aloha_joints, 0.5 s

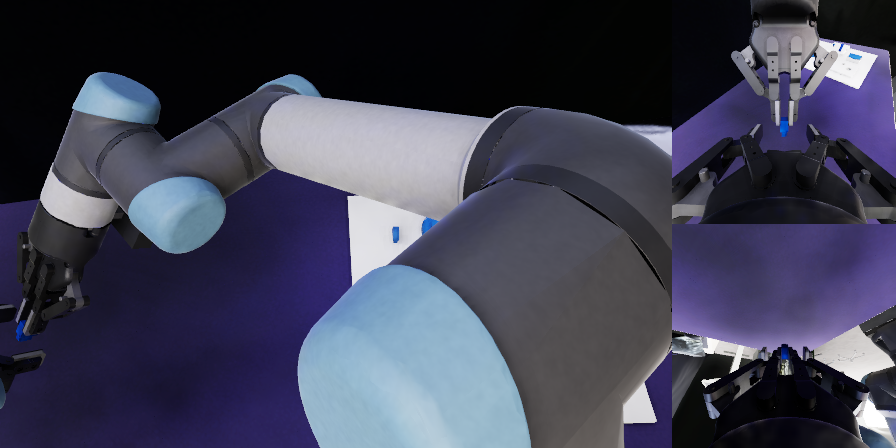R joints -149 -60 89 -120 -50 91, 412 339 158, -32 55 -77, -87 -50 0, 11. L joints -157 -83 136 -150 -140 79, 399 362 140, 38 -66 -64, -87 -50 0, 69. Camera 7 61 803, 58 -11 -81, -19 -98 0
[-2.739, -1.454, 2.365, -2.617, -2.436, 1.387, 0.81, -2.604, -1.051, 1.561, -2.095, -0.875, 1.590, 0.13]

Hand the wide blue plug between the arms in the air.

[-2.735, -1.452, 2.365, -2.617, -2.437, 1.396, 0.27, -2.604, -1.051, 1.561, -2.095, -0.876, 1.590, 0.01]
